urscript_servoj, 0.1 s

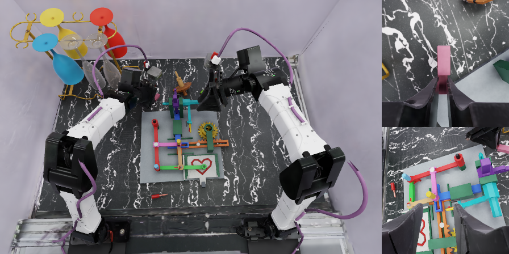R joints 14 114 107 -49 -66 -33, 393 -49 247, -2 93 -35, 94 -11 -34, 40. L joints -16 122 91 -19 11 11, 504 139 72, 56 -36 -75, -52 -86 2, 11. Camera 73 -3 839, 37 -2 -93, -2 -100 1
servoj([0.2500, 1.9962, 1.8758, -0.8638, -1.1551, -0.5733]) # right
rq_move(144) # right
servoj([-0.2746, 2.1254, 1.5865, -0.3323, 0.1944, 0.1977]) # left
rq_move(224) # left

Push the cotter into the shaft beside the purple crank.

servoj([0.2485, 1.8289, 1.7131, -0.7142, -1.1921, -0.3485]) # right
rq_move(143) # right
servoj([-0.2454, 2.0659, 1.6050, -0.3530, 0.2991, 0.1937]) # left
rq_move(255) # left
